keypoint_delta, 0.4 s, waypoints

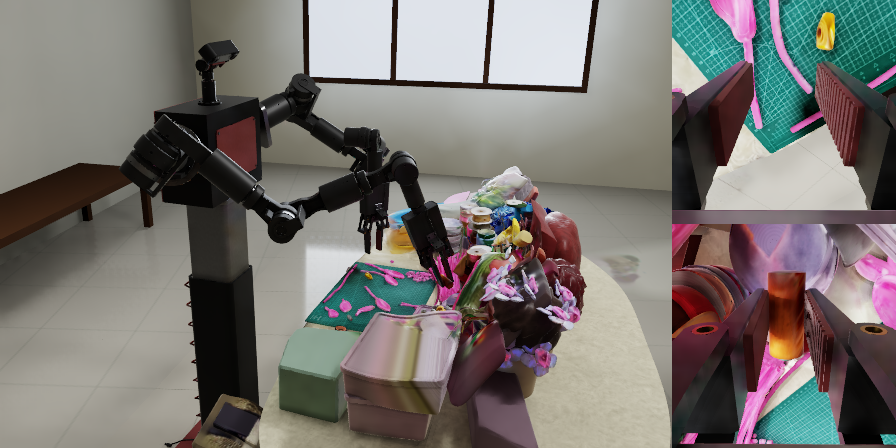R 296 749 1620, 37 93 7, -87 37 -32, 21. L 121 796 1960, 0 100 0, -81 0 -59, 38. Camera 888, 0 34 94, 100 0 0

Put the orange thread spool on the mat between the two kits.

R497498500494502496505497501 L500500500497500497504500503
